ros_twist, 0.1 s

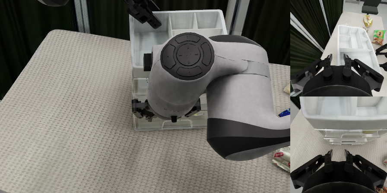R 392 87 128, 40 16 -90, 30 -95 -4, 43. L 595 154 233, 19 -58 -80, -96 -29 -1, 42. Camera -130 0 769, 65 16 -74, 23 -97 0

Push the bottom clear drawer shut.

right_twist: {linear: {x: 0.005, y: 0.007, z: 0.003}, angular: {x: 0.02, y: -0.01, z: 0.01}}
right_gripper: {position: 0.043}
left_twist: {linear: {x: -0.010, y: 0.030, z: 0.038}, angular: {x: 0.00, y: 0.00, z: 0.00}}
left_gripper: {position: 0.042}
